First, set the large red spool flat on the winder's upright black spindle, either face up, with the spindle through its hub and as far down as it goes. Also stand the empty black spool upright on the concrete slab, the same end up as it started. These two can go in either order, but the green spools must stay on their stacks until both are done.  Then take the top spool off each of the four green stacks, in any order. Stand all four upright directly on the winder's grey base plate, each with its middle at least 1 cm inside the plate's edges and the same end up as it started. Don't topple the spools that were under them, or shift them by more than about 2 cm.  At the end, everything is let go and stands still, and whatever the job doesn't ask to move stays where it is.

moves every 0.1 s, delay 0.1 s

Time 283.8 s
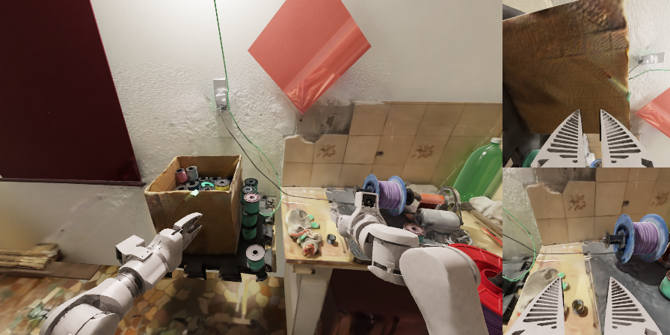C527 R581616389518549585598500479079e562607246 L461608376529517594512402514031e418589210 E500527

R466501504500488500500
R466501504500488499500
R466501505500488499500e523500505
R467500505500488499500e525499507
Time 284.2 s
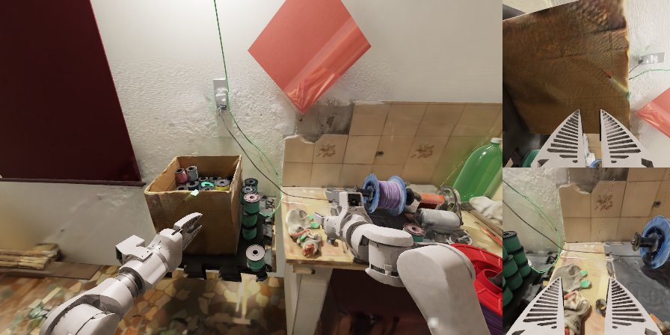C527 R565617390502549587600501497079e568607246 L461608376529517594512402514031e418589210 E500527

R470498506501489499500
R467498506501488500500
R466499506500488500500
R467499507500489499500
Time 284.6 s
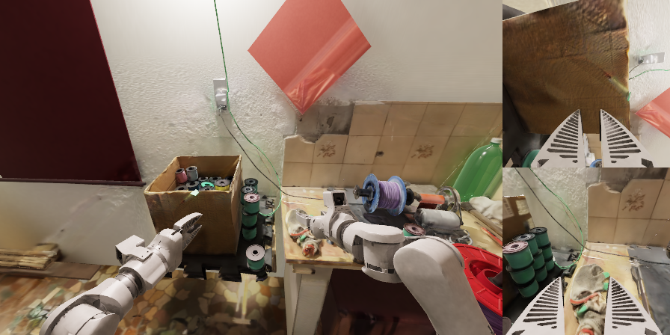C527 R551617392487549586599501514079e576607249 L461608376529517594512402514031e418589210 E500527

R467499507500488499500e522496516
R467499506500488500500e524494517
R470497508502489499500
R468498508501489499500
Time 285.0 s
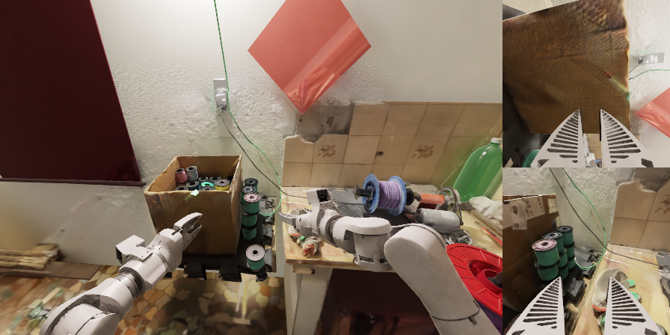C527 R535617394472550582595501532079e582605256 L461608376529517594512402514031e418589210 E500527

R469498509501490499500
R471497510501491500500
R484497508501494500500
R489497508501496500500e510494513
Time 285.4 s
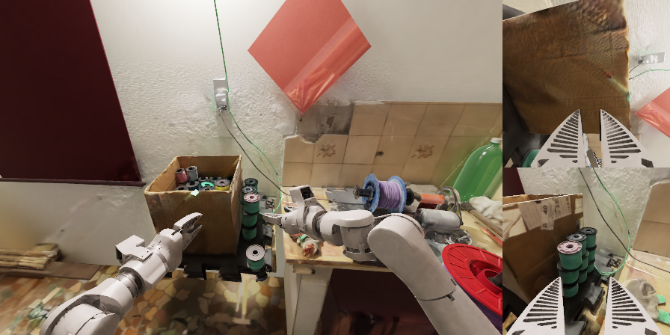C527 R522617396461550577589501545079e585603263 L461608376529517594512402514031e418589210 E500527

R486499508501496500500e509494513
R488498509501496499500
R489497507501497500500
R493497505
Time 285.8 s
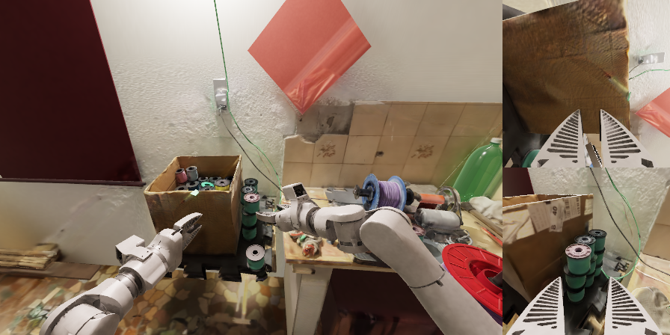C527 R516618398456550575586500550079e588602267 L461608377529517594512402514031e418589210 E500527

R495499504501498500500
R495499505
R498498506
R498498505501499500500
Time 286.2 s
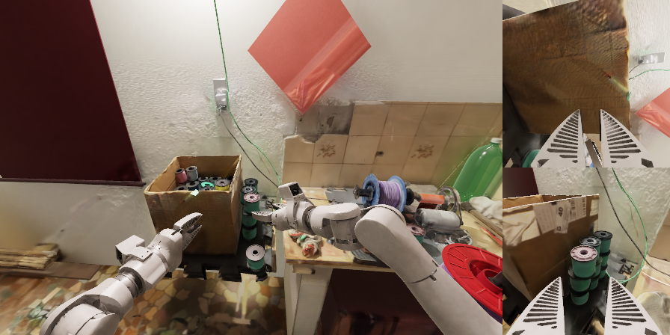C527 R513618398454549574585501553079e588601269 L461608377529517594512402514031e419589210 E500527

R498499504e505496506
R498499505
R498498504500499499500
R499498503
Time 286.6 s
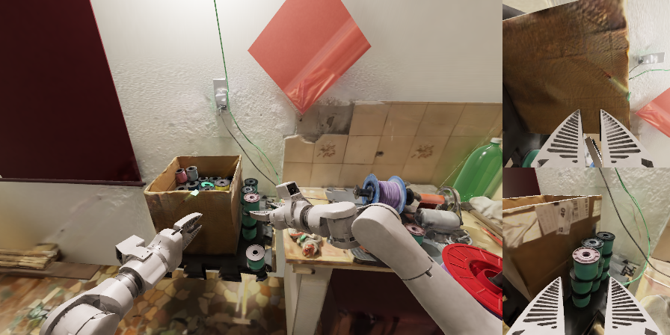C527 R511617399453549573584500554079e588600271 L461608377529517594512402514031e419589210 E500527

hold
hold
hold
R501502500
hold
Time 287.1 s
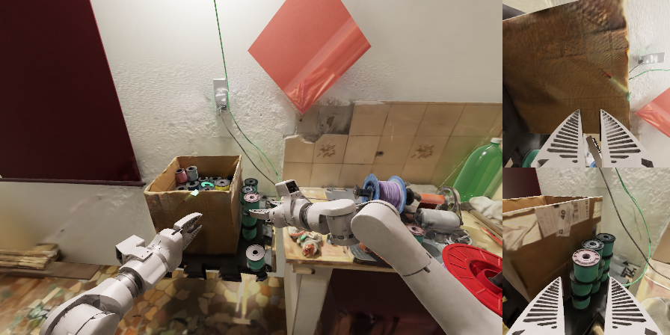C527 R511617400453549573584500554079e588600272 L461608377529517594512402514031e418589210 E500527

hold
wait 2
R497501505
R494502510
R490501520
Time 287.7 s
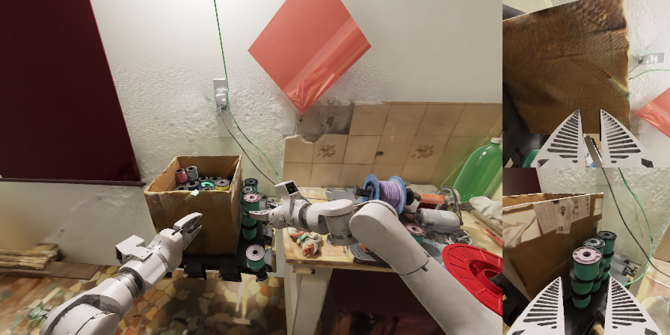C527 R510619401453550572584500555079e588600273 L461608377529517594512402514031e418589210 E500527

R487501526
R488499526
R489497524
R491497520
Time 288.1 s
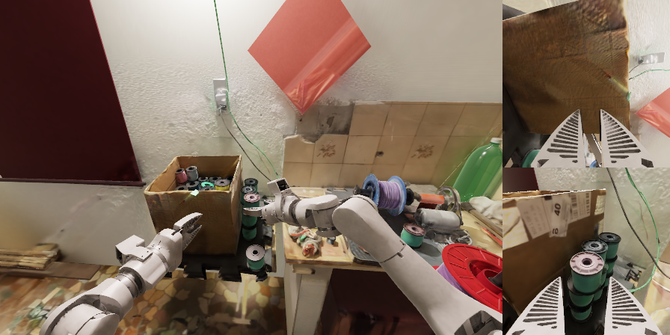C527 R505621409453551572584500555079e584598279 L461608377529517594512402514031e419589210 E500527

R492496516
R496496510
R498496505
R500497502502501501460
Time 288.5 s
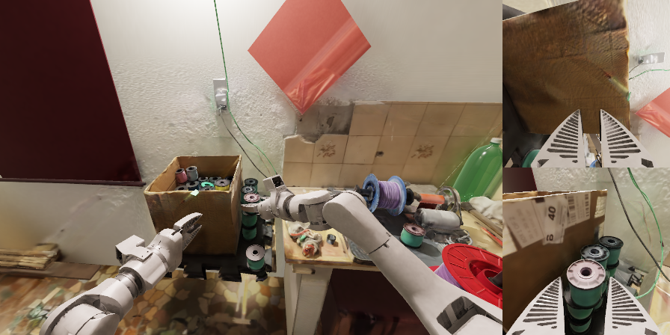C527 R502621413453550572584500555079e581597283 L461608377529517594512402514031e419589210 E500527

R500497502501501501460
R501499501500500500460
R502499501500500500460
R502499501501500500460
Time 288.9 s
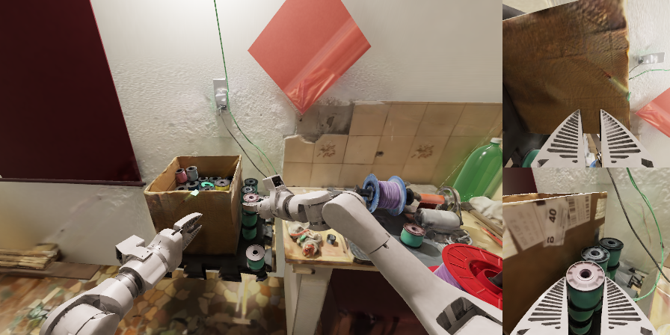C527 R502620413452549573584500555063e581597283 L461608377529517594512402514031e418589210 E500527

R502495500
R502491498
R504486494
R505483489
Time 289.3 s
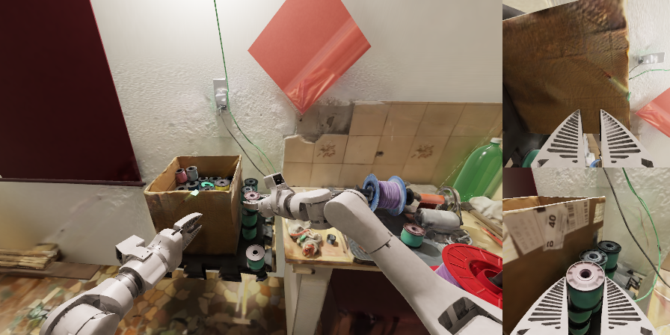C527 R503617413452548573584500554063e581597283 L461608377529517594512402514031e419589210 E500527

R505486490
R503491492
R501497495
R500500497
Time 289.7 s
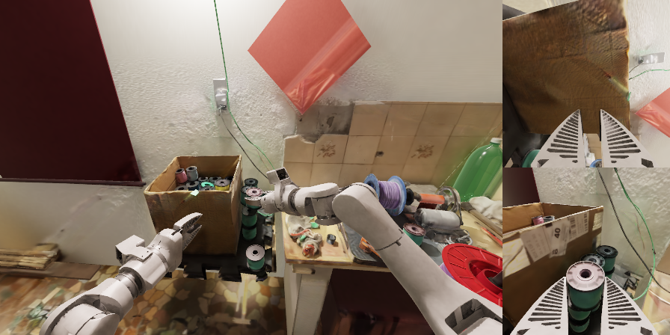C527 R505612411452548573584500554063e582597283 L461608377529517594512402514031e418589210 E500527

R500501498
R500501498
R500501498
hold
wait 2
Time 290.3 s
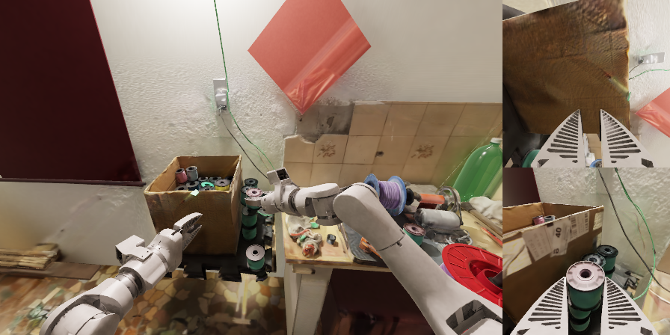C527 R505612410452549573584500555063e582597282 L461608377529517594512402514031e418589210 E500527

hold
R508500499500503500505
R517500498500505500500
R524501494499507500500
R530501493499509500500
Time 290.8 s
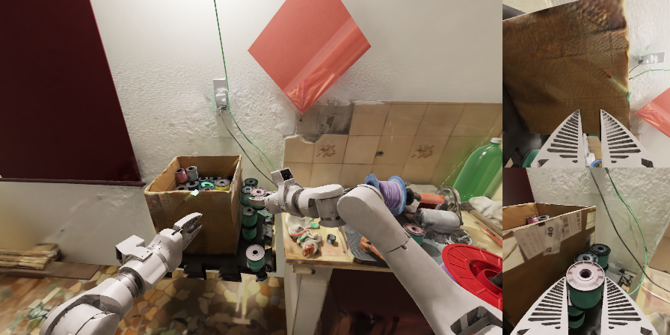C527 R510612410457549576587500550063e582598280 L461608377529517594512402514031e418589210 E500527

R531502492500509500500
R530503491500509501500e504506482
R531503491499510501500
R534501494500510500500
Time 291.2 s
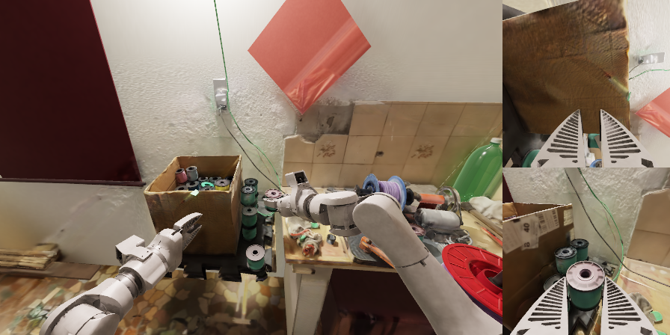C527 R524612408468549581593500537063e582601274 L461608377529517594512402514031e418589210 E500527

R532502493500509500500
R532503492499509500500
R531503492499510501500e504503487
R531502492500510501500e506502487
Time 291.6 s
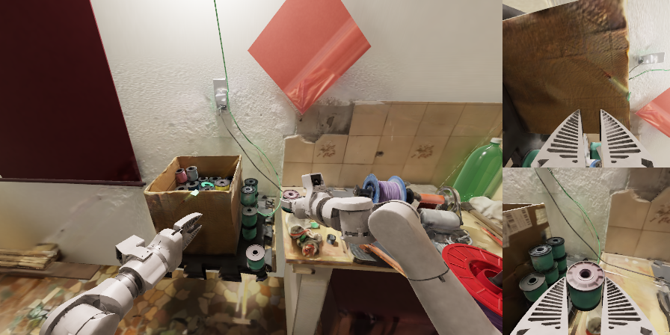C527 R539612406480549585597500523063e582603268 L461608377529517594512402514031e418589210 E500527

R536499495501510500500
R534500494500509500500
R532501494500509501500
R531502493500510501500
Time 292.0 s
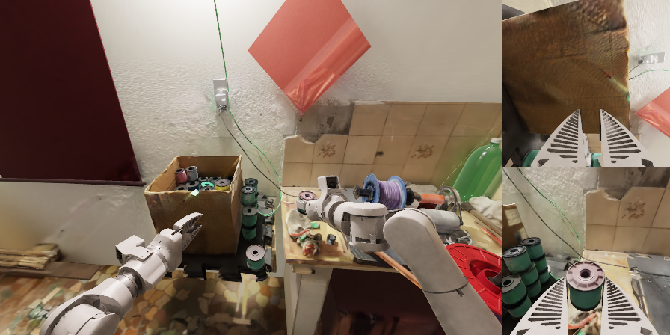C527 R554612404493549587600499509063e583604263 L461608377529517594512402514031e418589210 E500527

R532501493500510500500
R533500494500510500500
R534500494500510500500
R533501494500510501500
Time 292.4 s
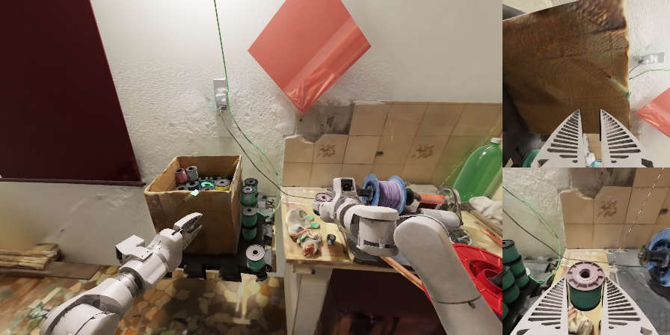C527 R569612401505549587600499494063e581605259 L461608376529517594512402514031e418589210 E500527

R534501494500510501500
R535500494500510500500
R535500495500510500500
R535500495500511500500
